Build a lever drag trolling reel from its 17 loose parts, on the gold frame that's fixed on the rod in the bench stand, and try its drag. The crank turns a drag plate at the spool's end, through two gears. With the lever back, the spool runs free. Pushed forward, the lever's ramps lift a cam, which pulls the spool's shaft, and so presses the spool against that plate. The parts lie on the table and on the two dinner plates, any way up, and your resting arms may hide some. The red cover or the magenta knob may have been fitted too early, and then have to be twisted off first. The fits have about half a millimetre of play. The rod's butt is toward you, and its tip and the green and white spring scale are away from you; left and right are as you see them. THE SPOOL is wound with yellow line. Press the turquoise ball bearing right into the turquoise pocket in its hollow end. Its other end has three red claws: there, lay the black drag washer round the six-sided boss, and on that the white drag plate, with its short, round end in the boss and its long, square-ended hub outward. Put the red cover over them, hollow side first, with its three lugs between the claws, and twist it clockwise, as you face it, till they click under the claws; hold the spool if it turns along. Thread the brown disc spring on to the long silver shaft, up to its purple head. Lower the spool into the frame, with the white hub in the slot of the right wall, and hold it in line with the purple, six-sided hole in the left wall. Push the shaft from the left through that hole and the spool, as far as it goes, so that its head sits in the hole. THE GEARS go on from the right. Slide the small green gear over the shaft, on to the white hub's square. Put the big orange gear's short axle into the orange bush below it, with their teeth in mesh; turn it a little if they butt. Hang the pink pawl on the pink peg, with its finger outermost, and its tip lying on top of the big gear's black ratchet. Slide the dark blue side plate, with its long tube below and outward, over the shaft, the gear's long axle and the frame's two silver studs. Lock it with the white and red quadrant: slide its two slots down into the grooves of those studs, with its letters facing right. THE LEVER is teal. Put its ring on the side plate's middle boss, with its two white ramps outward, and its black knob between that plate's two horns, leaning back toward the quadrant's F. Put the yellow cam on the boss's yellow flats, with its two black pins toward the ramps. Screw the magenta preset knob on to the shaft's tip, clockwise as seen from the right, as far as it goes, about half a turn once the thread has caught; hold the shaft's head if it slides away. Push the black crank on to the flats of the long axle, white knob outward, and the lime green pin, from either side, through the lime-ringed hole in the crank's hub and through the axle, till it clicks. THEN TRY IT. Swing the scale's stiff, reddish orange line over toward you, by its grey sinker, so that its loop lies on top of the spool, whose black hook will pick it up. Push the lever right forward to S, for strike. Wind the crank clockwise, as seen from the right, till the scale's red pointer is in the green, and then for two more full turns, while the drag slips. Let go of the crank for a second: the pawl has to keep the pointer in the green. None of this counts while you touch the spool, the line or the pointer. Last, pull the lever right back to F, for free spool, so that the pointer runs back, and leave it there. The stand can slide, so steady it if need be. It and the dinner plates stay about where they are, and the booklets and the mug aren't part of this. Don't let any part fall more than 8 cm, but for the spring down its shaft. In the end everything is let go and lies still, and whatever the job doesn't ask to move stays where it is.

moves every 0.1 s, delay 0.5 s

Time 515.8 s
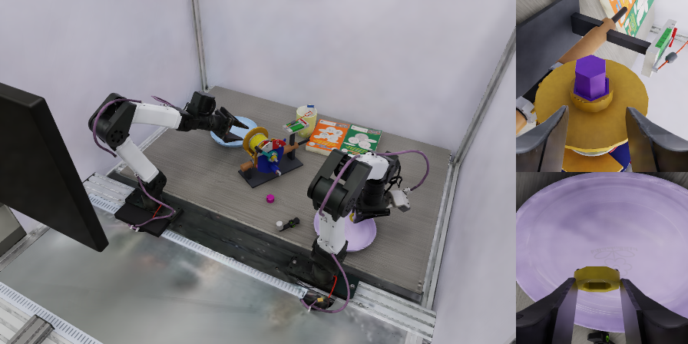C544 R580746445513598514502514401032 L493714525570553548547415525040

R479484529522476489490
R479483529522476489490
R479482530522476489490
R478482530523475489490
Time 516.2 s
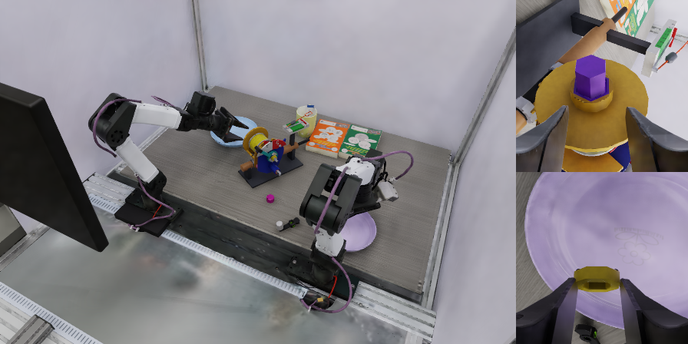C544 R573744450518594530524525406032 L493714525570553548547415525040

R478481530523475490490
R477480529523475490490
R477478531523475489490
R476477531524474489490
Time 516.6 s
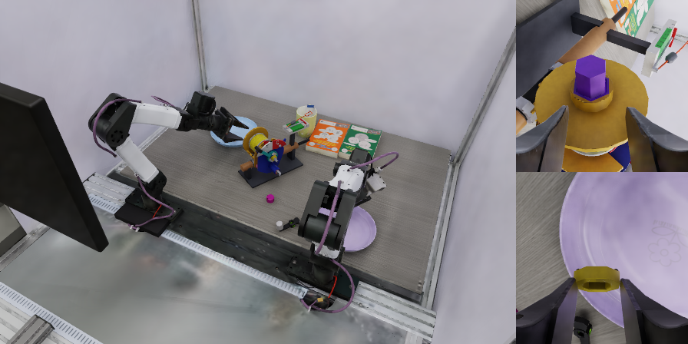C544 R566741455518587546547534418032 L493714525570553548547415525040

R475477530524474489490
R475476530525474489490
R474474530525474489490
R473473530525474489490
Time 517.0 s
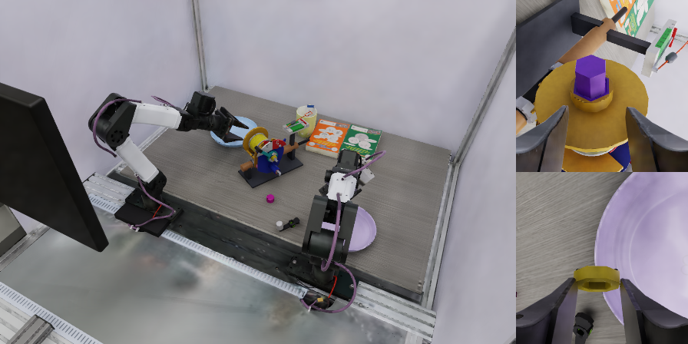C544 R559739461514578560566538435032 L493714525570553548547415525040

R473472529526474490490
R472471528526474490490
R471471527526473490490
R470468527527473489490
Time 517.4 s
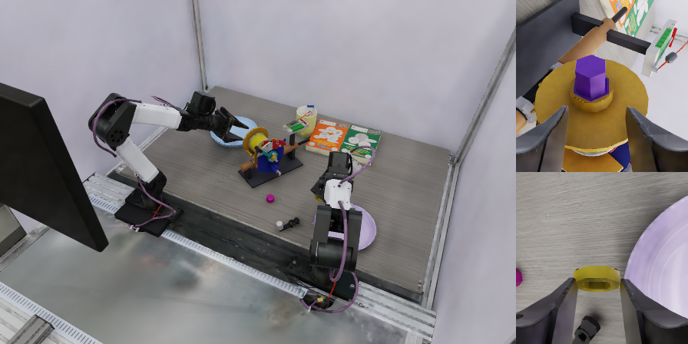C544 R552737466506569572582538457032 L493714525570553548547415525040

R469469527527472489490
R469470525526472489490
R469470524526472490490
R469469523526472490490
